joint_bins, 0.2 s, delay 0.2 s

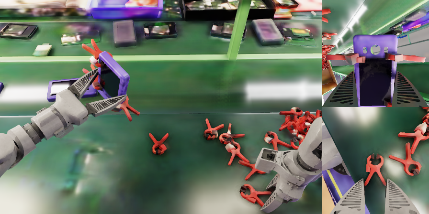R joints 50 -73 -162 -126 58 -52 21, 359 -325 19, 4 8 -100, 89 -47 0, 61. L joints 27 78 95 -100 127 38 5, 626 145 248, 71 -70 0, 67 68 30, 109. Camera 28 4 813, 67 -1 -75, -2 -100 0

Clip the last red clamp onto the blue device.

128 128 128 128 127 128 130 22 128 128 128 128 128 128 128 148
